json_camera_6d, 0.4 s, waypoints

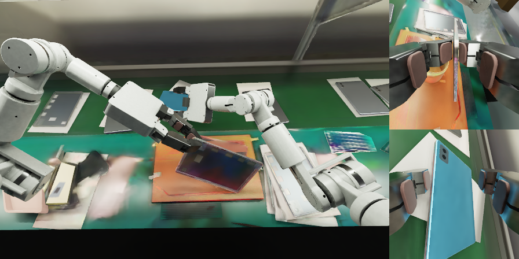R -96 -138 944, -55 -14 82, 13 -99 -9, 101. L 13 50 590, 81 51 30, -7 57 -82, 15. Base. Head 0 54. Camera 748, -1 -59 -81
{"right": {"position": [-0.096, -0.138, 0.944], "rotation": [-0.826, -0.056, -0.561, 0.125, -0.988, -0.085], "gripper": 0.101}, "left": {"position": [0.013, 0.050, 0.590], "rotation": [0.589, -0.638, -0.496, -0.066, 0.573, -0.817], "gripper": 0.015}, "base": [0.000, 0.000, 0.000], "head": [0.000, 0.948]}

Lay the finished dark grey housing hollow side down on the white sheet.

{"right": {"position": [-0.098, -0.128, 0.938], "rotation": [-0.827, -0.052, -0.560, 0.121, -0.989, -0.087], "gripper": 0.101}, "left": {"position": [-0.004, 0.060, 0.599], "rotation": [0.566, -0.654, -0.502, -0.073, 0.567, -0.820], "gripper": 0.014}, "base": [0.000, 0.000, 0.001], "head": [0.000, 0.947]}
